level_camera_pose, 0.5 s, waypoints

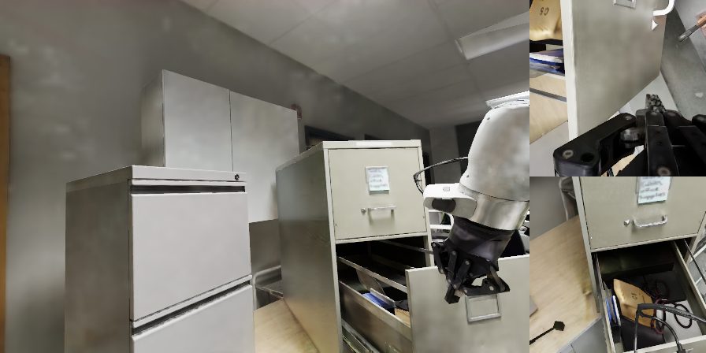R 336 198 491, -8 89 44, 18 45 -87, 0. Camera 591, 0 -8 100, 100 5 0
R584550373492589544518545413000

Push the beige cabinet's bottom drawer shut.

R591550386490587549516550415000
